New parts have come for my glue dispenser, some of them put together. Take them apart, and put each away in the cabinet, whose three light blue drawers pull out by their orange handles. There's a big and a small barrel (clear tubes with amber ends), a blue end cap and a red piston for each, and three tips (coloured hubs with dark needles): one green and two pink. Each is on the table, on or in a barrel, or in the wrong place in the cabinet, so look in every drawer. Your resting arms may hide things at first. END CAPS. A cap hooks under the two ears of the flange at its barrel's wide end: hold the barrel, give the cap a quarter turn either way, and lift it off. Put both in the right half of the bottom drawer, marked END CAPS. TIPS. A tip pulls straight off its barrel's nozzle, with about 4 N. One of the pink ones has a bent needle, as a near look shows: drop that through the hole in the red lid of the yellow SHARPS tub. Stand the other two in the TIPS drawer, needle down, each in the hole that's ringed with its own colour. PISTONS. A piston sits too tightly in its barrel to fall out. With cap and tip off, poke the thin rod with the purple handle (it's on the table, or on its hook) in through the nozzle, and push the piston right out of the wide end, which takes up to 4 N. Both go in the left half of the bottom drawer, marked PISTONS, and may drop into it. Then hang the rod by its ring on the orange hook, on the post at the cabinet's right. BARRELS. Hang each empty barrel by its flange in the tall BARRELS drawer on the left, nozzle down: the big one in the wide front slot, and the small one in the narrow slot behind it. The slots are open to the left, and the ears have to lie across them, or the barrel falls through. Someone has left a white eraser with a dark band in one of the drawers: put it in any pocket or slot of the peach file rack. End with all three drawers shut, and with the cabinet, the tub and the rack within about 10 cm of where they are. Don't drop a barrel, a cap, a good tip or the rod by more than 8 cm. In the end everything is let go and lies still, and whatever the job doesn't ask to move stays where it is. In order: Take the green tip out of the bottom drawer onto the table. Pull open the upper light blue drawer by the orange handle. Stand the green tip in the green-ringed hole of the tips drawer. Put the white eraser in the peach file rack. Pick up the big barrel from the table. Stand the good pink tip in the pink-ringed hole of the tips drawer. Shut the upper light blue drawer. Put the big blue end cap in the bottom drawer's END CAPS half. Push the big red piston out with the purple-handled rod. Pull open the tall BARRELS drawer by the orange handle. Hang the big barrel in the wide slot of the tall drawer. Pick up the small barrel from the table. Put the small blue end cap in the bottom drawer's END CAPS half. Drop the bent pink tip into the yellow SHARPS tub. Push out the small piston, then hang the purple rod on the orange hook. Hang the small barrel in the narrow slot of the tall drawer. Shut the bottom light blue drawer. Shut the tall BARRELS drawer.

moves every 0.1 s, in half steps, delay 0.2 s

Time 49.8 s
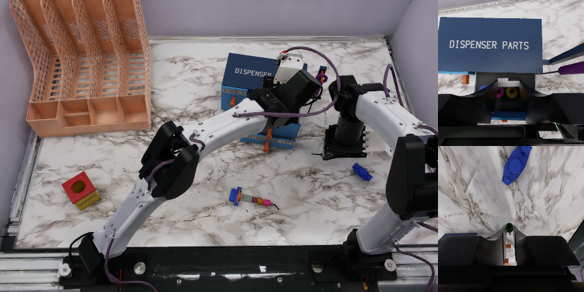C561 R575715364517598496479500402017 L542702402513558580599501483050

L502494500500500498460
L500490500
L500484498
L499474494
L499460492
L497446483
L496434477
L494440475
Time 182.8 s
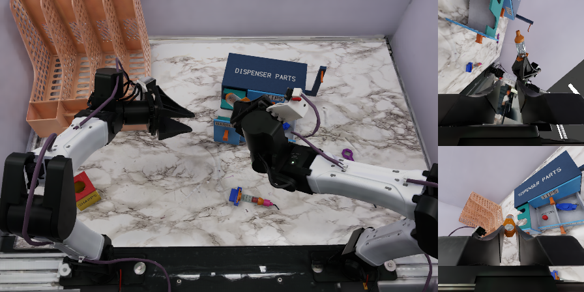C561 R515673378497522598574566488028 L483678371595526520519407533039

R490528511460490455490 L494490485505506497500
R493526509462490458490 L494488487505504497500
R495524507464490458490 L495488491505504497500
R495520507466492460490 L495490493
R499516508467492462490 L496494497
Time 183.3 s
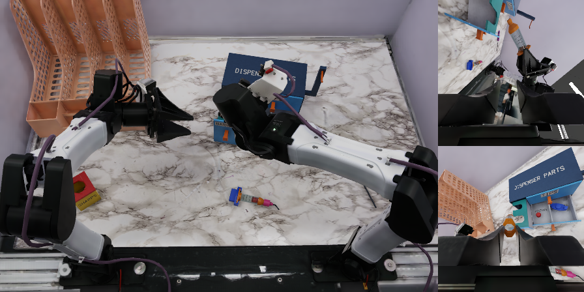C561 R510675383499542591588544480028 L482678369595525517519407532039

R501516506469492463490
R505514505471494465490
R506512503473494467490
R506512501475494468490
R508510501476494470490
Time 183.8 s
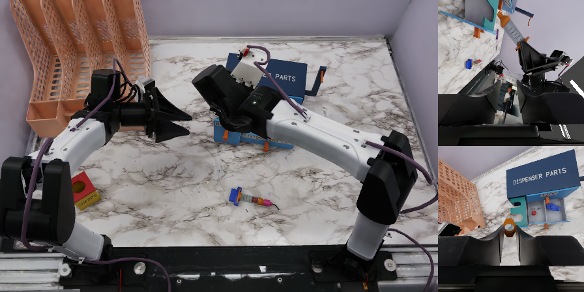C561 R506676386504555583595525479028 L482676369596524517518407530039

R508508503476494470490
R510508504478496472490
R512506502480496475490
R515508496483498477490
R519506495487498482490
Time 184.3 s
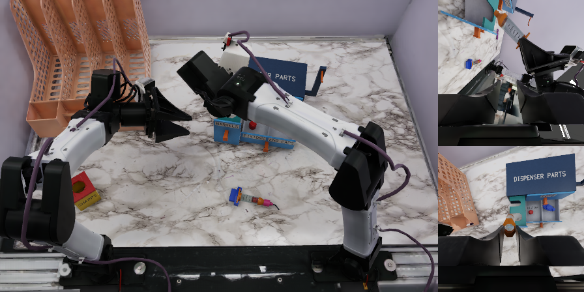C561 R503677388509563577598510480028 L482676369596524517518407531039

R519504495490500488490
R517502495493500491490
R512500498495500493490
R510498502
R508498501
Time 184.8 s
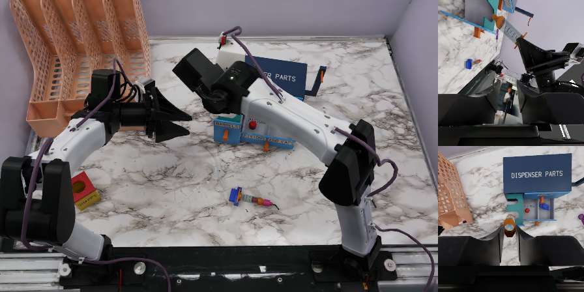C561 R504678387513566574598502481028 L482676369596524517518407531039

R508500501
R504502501
hold
hold
hold
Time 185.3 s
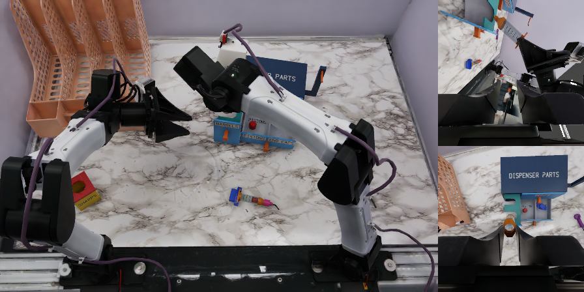C561 R506677387514567573598500481028 L482676369596524517518407531039

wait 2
R500502502
R499504504
R501510508496500499490
R502516512494502499490
R502516512494502499490
R505518509494500499490
R503518505492500499490
R503516507492500501490
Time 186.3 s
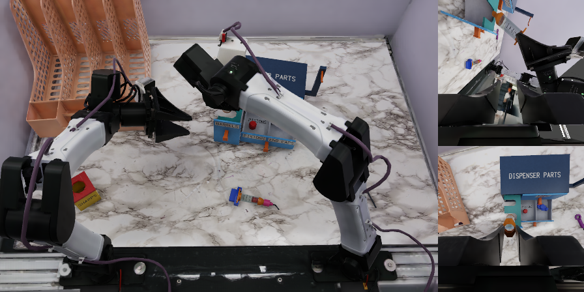C561 R506679389515568571598499480028 L482676369596524517518407531039

R501514504494500499490
R501514504
R502512502494498499490
R502508502
R502506502
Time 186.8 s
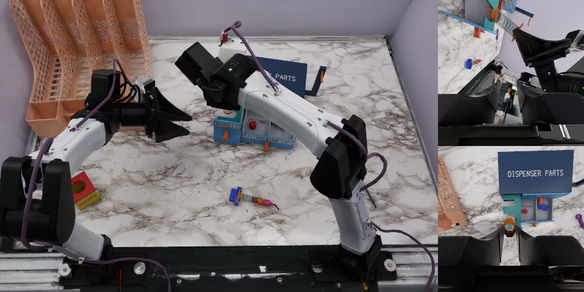C561 R506682391516571569598498480028 L482676369596524517518407531039

R502504500
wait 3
R500504500
R502506500496500501490
R503512505494500501490
R503520509490500502490
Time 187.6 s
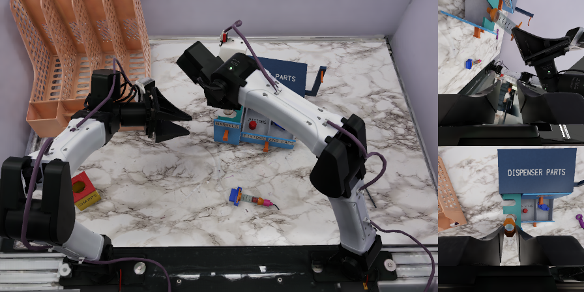C561 R506683391515572568598498481028 L482676369596524517518407531039

R504528513488500502490
R502534512488500502490
R502546512488500502490
R504556515488500502490
R502564514492500501490
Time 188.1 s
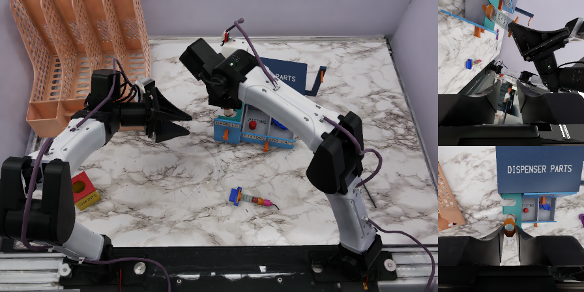C561 R507686393514576563598498481028 L482677369596524517518407531039

R500568512
R496560510
R493546507
R493526507
R495518503
